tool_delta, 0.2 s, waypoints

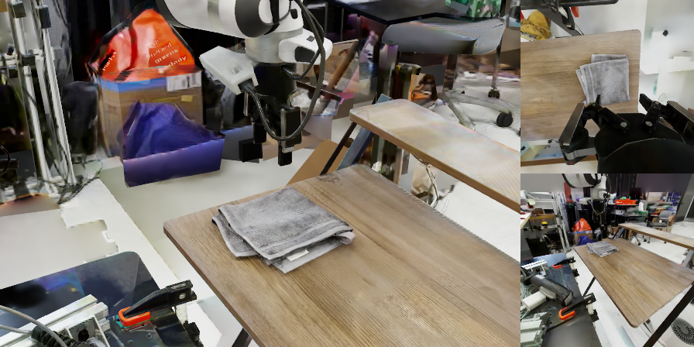R 20 474 963, 0 100 0, -43 0 90, 87. Camera 609, 0 47 88, 100 0 0

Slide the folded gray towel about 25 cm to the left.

R501497498500500500499
